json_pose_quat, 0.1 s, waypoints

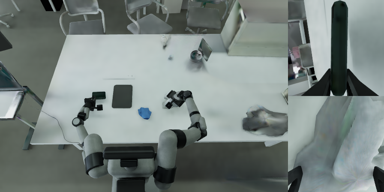R 533 -322 26, 22 -1 -98, 68 72 14, 90. L 544 320 67, 88 -24 -40, -39 10 -91, 19. Camera -139 -42 1193, 53 -2 -85, -3 -100 1
{"right": {"position": [0.533, -0.322, 0.026], "rotation": [0.104, 0.374, 0.921, 0.035], "gripper": 0.090}, "left": {"position": [0.544, 0.320, 0.067], "rotation": [0.328, -0.512, 0.664, -0.436], "gripper": 0.019}}

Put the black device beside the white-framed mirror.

{"right": {"position": [0.562, -0.205, 0.024], "rotation": [0.141, 0.364, 0.920, 0.034]}, "left": {"position": [0.554, 0.316, 0.045], "rotation": [0.331, -0.511, 0.666, -0.431], "gripper": 0.000}}
